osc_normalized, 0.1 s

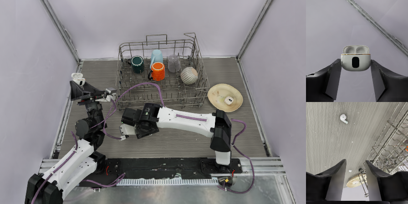R 167 36 164, 31 11 -94, 89 32 33, 39. L 259 321 374, 83 23 52, 56 -37 -74, 54. Camera -172 10 941, 51 2 -86, -1 -100 -3

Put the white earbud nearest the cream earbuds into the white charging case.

[0.002, 0.021, -0.153, -0.109, 0.080, 0.182, 0.11, 0.000, 0.000, 0.000, 0.000, 0.000, 0.000, 0.02]
